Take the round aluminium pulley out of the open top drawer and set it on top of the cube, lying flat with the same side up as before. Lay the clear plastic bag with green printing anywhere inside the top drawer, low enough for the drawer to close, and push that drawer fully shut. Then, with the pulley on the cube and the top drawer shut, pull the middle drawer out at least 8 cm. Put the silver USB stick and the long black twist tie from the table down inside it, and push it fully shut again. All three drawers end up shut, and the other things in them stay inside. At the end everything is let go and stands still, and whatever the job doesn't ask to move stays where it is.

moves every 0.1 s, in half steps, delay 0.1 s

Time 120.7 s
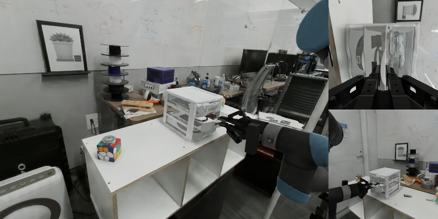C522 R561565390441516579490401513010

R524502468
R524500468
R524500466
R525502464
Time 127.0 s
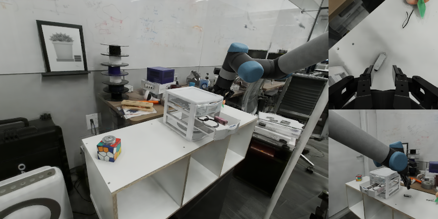C522 R573571453495597525599508489034

R472554502455558501500
R475548497461552500500
R480540494467544497500
R484532493475536497500
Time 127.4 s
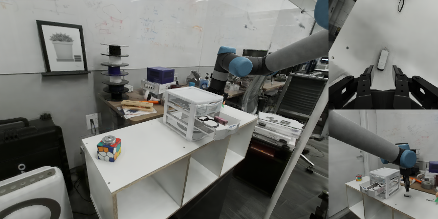C522 R570577453498600508593505465034

R489526494481526496500
R493520495487516497500
R497516496491510498500
R499512496496504499500
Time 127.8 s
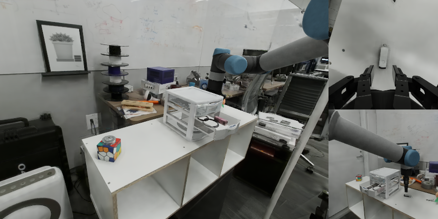C522 R569578453500600501589501455034

R500510498
R500510498
R500508498
R500506498
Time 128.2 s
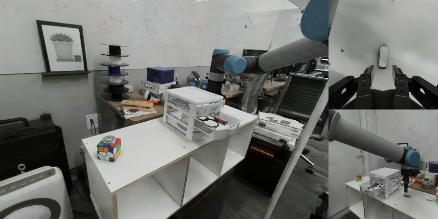C522 R569579453500600500589500454034

R500504500
hold
hold
hold
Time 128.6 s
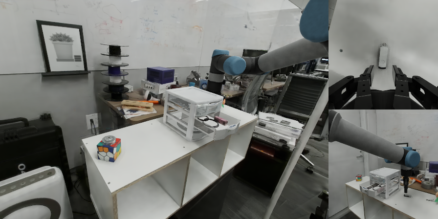C522 R569580453500600500589500454034

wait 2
R504504507500506500500
R507510513500512500500
R510518516500516500500
R510524518500520500500
R512530516500516500500
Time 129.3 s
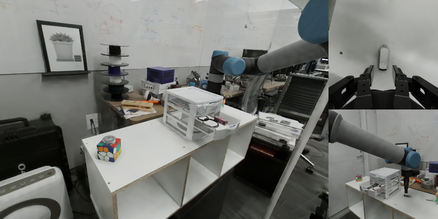C522 R569581454500600500587500450034

R509534514500512500500
R508536511500508500500
R508538509
R508532507
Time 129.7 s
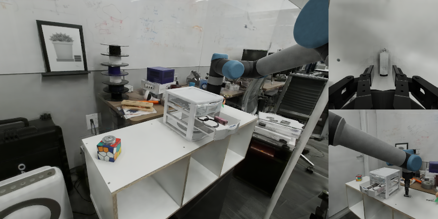C522 R569585455500600500585500447034

R507526505
R507520503
R506514501
R506510499
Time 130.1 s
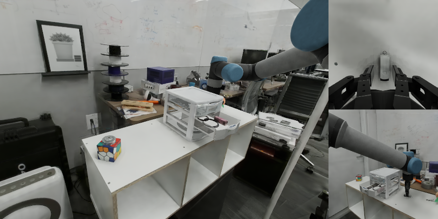C522 R569588456500600500584500446034

R506508499
R506506499500502500466
R506504499500502500466
R504504499500502500466
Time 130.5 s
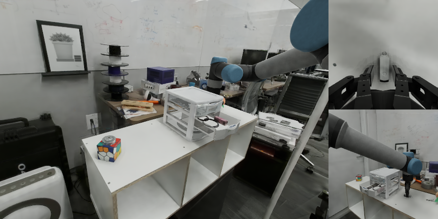C522 R570589456500600500584500446034

R504502499
R502490500500500500481
R500478500500500500484
R506450489502484500484
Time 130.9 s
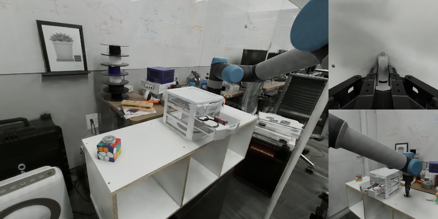C522 R570589456500600500584500445016

R510424480504468499484
R521394455506452501490
R532376430508442500490
R538366406511436502490
